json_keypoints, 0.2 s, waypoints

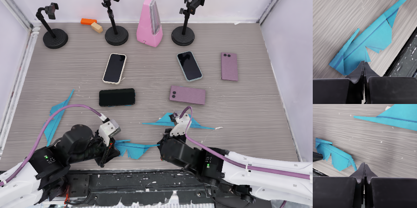R 135 -35 47, 58 45 -68, 19 -88 -43, 0. L 110 120 22, 27 -69 -68, -71 -61 34, 0. Camera 15 -13 709, 38 -1 -92, 0 -100 1
{"right": {"points": [65.0, -89.0, 128.4, 133.0, -25.8, 51.7, 136.8, -43.5, 43.1]}, "left": {"points": [77.8, 202.1, 103.6, 102.9, 113.7, 25.7, 117.1, 125.9, 19.0]}}

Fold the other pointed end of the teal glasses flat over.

{"right": {"points": [68.1, -58.7, 139.1, 136.6, 4.4, 62.8, 140.2, -13.3, 54.1]}, "left": {"points": [75.0, 203.7, 101.2, 97.9, 115.9, 22.0, 112.1, 128.2, 15.0]}}
